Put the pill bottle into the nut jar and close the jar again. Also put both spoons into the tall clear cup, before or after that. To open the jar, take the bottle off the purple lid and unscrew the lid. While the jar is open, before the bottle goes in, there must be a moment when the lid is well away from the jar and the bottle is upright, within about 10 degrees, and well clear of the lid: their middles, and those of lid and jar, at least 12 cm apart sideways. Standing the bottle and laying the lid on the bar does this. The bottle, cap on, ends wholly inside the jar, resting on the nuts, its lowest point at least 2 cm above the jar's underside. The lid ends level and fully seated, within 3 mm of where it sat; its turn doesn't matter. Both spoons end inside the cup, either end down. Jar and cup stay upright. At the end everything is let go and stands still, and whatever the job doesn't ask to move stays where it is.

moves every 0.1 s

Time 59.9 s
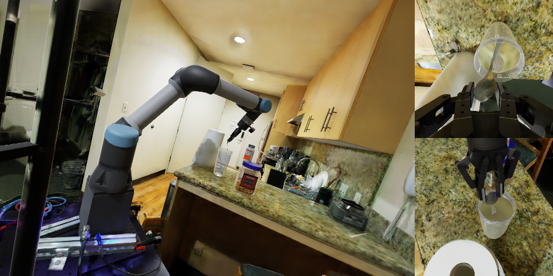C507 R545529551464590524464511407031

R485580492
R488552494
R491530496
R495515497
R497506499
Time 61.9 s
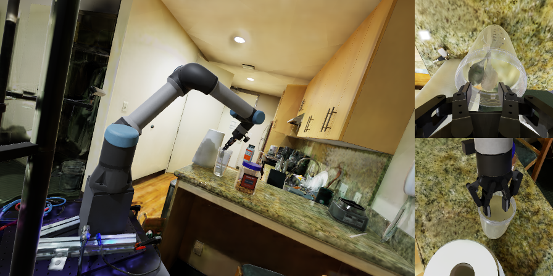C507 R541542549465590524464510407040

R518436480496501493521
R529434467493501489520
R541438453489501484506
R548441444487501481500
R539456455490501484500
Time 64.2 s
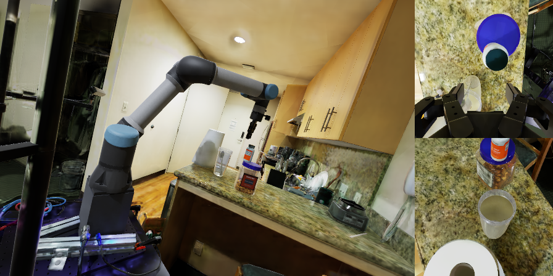C507 R568512519497600503464502407061

R529509468496501495500
R517507482497501497500
R509507491
R504506496
R502506498
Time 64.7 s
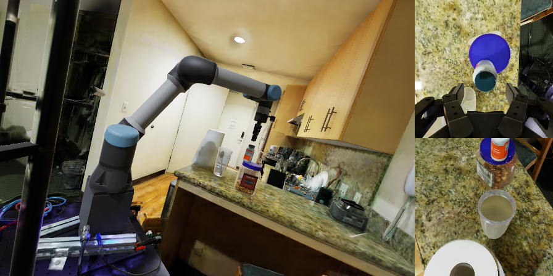C507 R574513513501600500463500407061

R501506499
R501505500
R500503500
hold
hold
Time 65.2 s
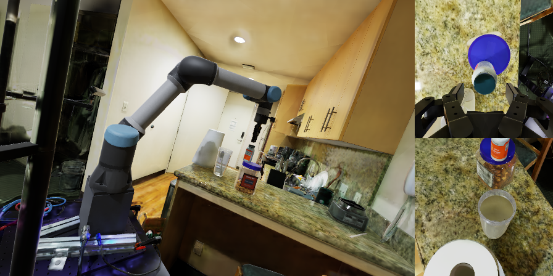C507 R574514513500600500463500407061

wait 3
R500504501
R499509501
R499514501
R499518501
R499516500
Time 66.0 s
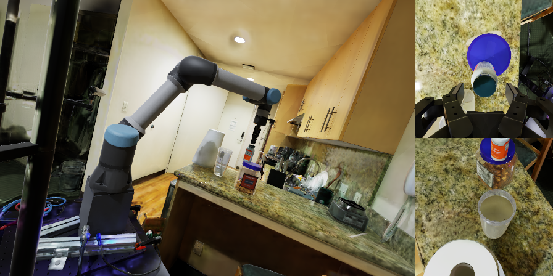C507 R574518513500600499463499407061

R499514500
R499509501
R500505501
R500502501501500500460
R500500501501500500460
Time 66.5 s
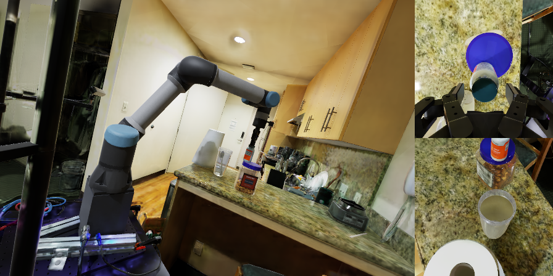C507 R574521513500600500463500407060

R500499501501500500460
R500499500500499500460
R500499500500499500460
R500499500500499500464
R500493500500500500464
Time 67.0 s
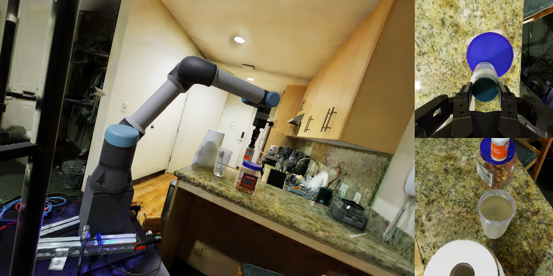C507 R574521513500600500463500407036

R499486500500500500464
R490473497
R482461495
R466454491
R452450488500499499490
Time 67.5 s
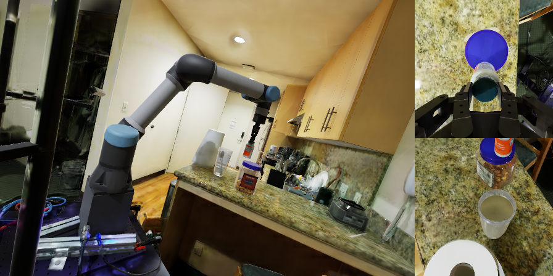C507 R570513512499600500463500407036

R441449486
R434451484
R430452483
R428453483500498500490
R445465487
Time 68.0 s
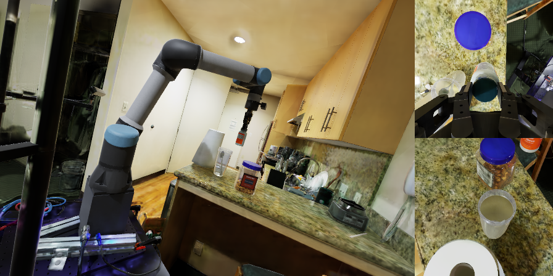C507 R552499507500600500465500406036

R461476491
R477486495
R487493498
R493496499
R495498500
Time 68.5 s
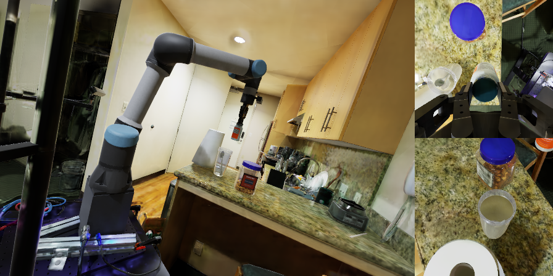C507 R545494505500600500465500406036

R497499500
hold
hold
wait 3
R504508500
R512529499
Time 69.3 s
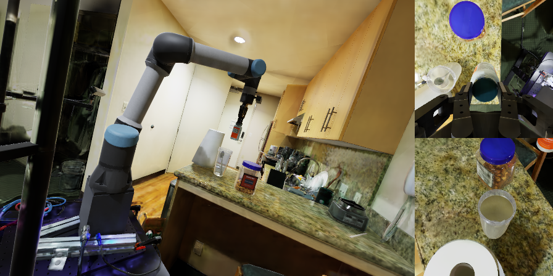C507 R544494505500600500466500406036

R521559496
R529593492500499500490
R531623486500498500490
R524604487
R518616481
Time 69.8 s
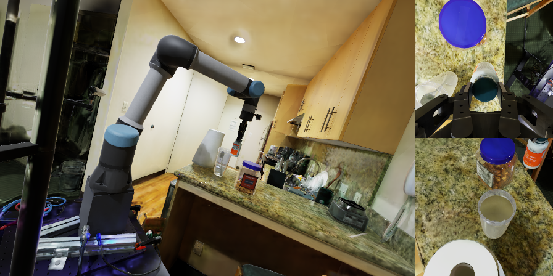C507 R551520503500600500467500406036

R510621477500498500490
R503625473500498500490
R500598478
R495586478
R493564482500498500490
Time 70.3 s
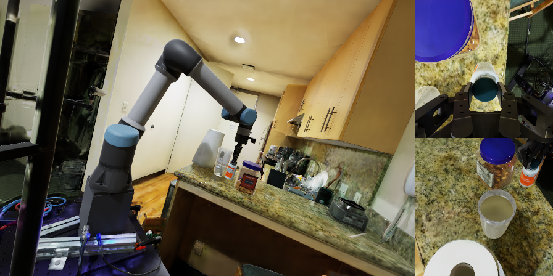C507 R552552497500600500469500405036

R495544487
R497528491
R499516495
R500509497
R501505498
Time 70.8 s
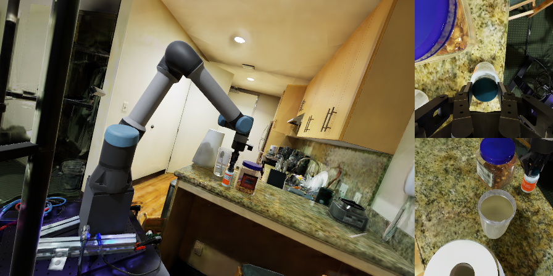C507 R550560495500600500471500404036

R502503499
R502501499
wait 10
R499503501
R499507500
R499508500
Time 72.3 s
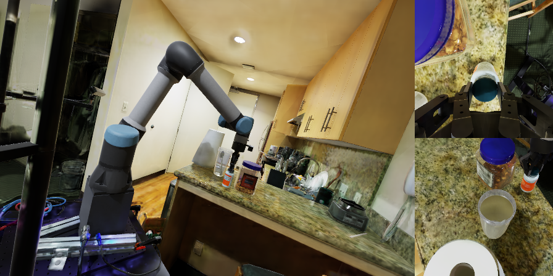C507 R551561494500600500470500405036

R499510500
R499509500
R499508500
R499506500
R498505500
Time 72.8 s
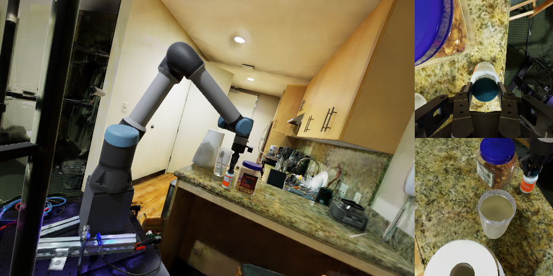C507 R551562494500600500470500405036

R498504500500500500517
R498503500500500500517
R499501500500500500517
R500500500500500500517
R500491501500500500511
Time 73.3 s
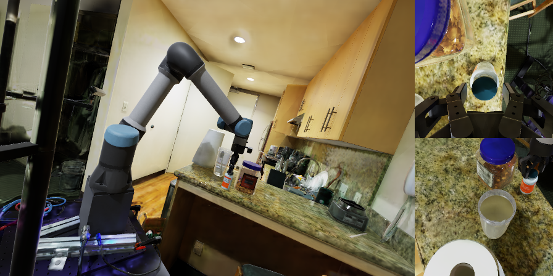C507 R551563494500600500470500405053

R500482501
R503466504500504500524
R506451508500507500524
R512438515500514500524
R517429522500520500523
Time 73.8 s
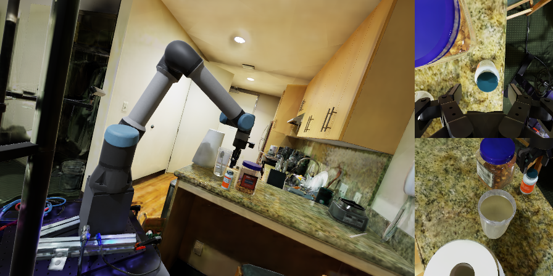C507 R552554496499600500465500406072

R515441519500517500508
R511457514500513499500
R506473508500507499500
R503485504500504499500
R502491502
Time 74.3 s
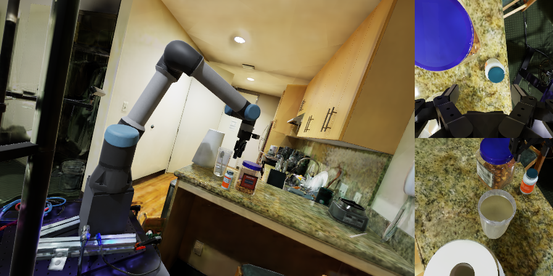C507 R555543500500600500453500412076

R502493501
R501494501
R501496500
R500497500
hold
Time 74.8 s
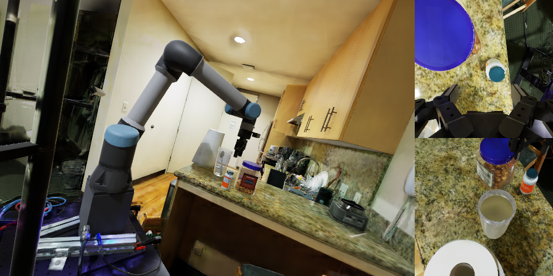C507 R555541500500600500452500412076

hold
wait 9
R506502501500502501500
R522503506500509500500
R543505511500519500500
R563508516500528500500
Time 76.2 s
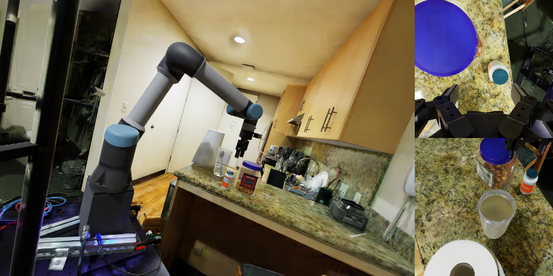C507 R559542502500600500447500415076

R575511519500535500500
R576513518500535500500
R564513515500530500500
R545510509500521501500
R527507505500513501500
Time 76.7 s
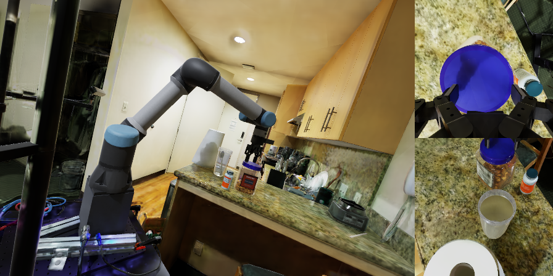C507 R578545507500600500424500435076

R515504502500507501500
R508502500500504500500
R504501500
R503500499
R502500499
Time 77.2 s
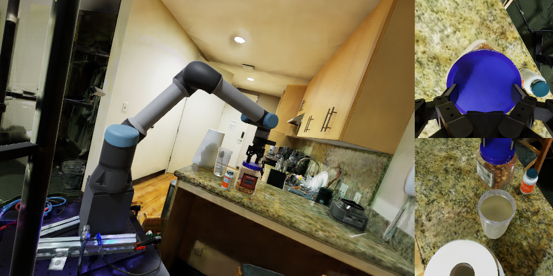C507 R581546507500600500421500439076

R502500499
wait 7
R500501500
R500502500
R500503500
R499503500
R499504500
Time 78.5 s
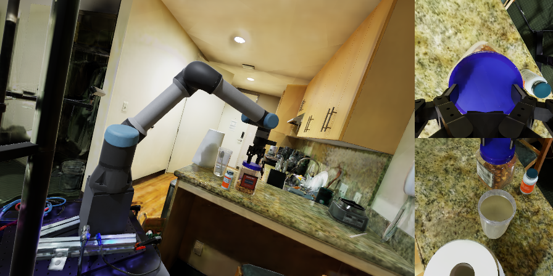C507 R582546507501600500421501439076

R499505500
R499505500
R499506500
R499506499500476501500
R498506499500452501500
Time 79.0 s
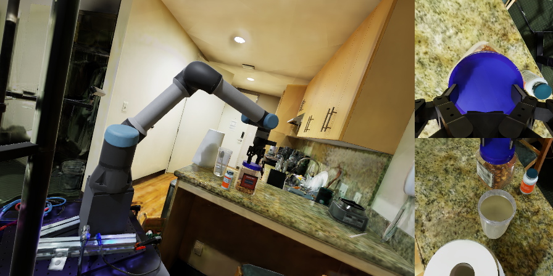C507 R582546507501600500424501435076

R498505499499429501500
R498505499499415501500
R498505499499407501500
R498504499499403501500
R498504499499400501500
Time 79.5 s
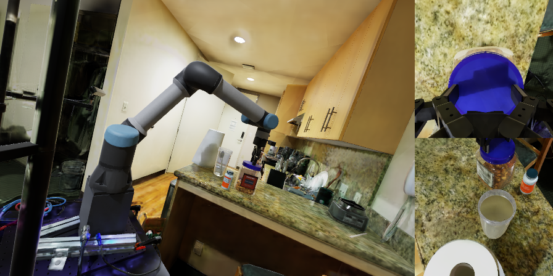C507 R582547507501600500494500400076

R498504499499396501500
R498504499499417501500
R498504499499437501500
R498504499499458501500
R498503499500476501500
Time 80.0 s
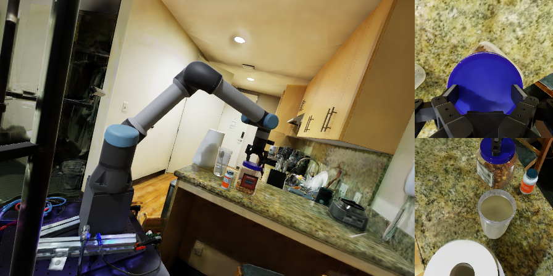C507 R582547507501600500563500423076

R500500500500500500500
R500500500500500500500
hold
hold
hold
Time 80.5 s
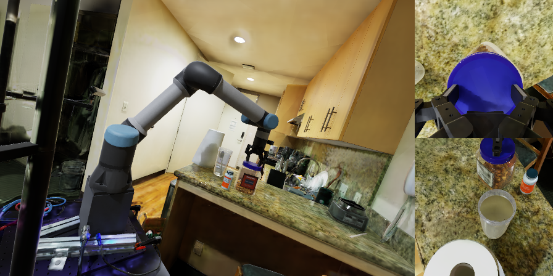C507 R582547507501600500565500424076

hold
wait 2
R499490500501502499460
R498480500502503498460
R493474501505510495460
R489470502508516491490
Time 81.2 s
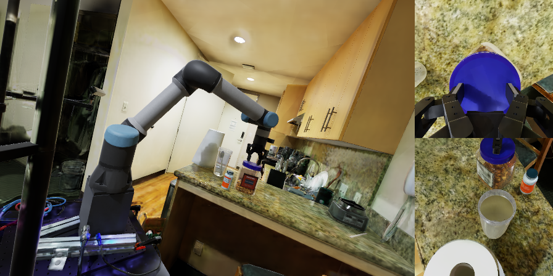C507 R582543507503600502563500422054

R485472502510521489470
R483475503512524487485
R482479503513526486495
R481482502514527485495
R481484502514527485500
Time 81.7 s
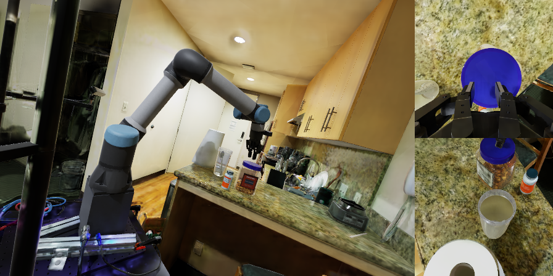C507 R577536508518598511542502409031

R481485502514527485500
R480485503514527485500
R480486503514527485500
R480486503514527485500
R480486503514527485500
